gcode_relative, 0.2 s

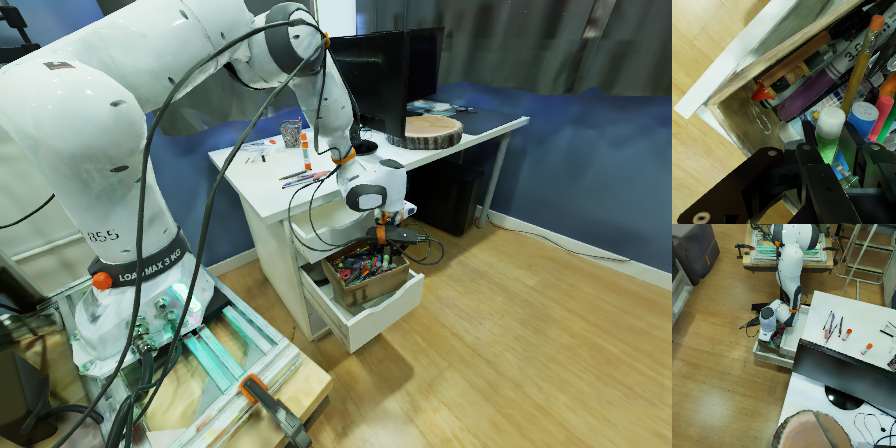R 562 -118 -202, 0 0 -100, -50 87 0, 25. Camera -40 -475 431, 59 57 -57, 66 -75 -7

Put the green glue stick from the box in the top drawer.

G91 G1 X0.8 Y-0.1 Z5.2 A0.1 B-0.1 C0.2 S22.6
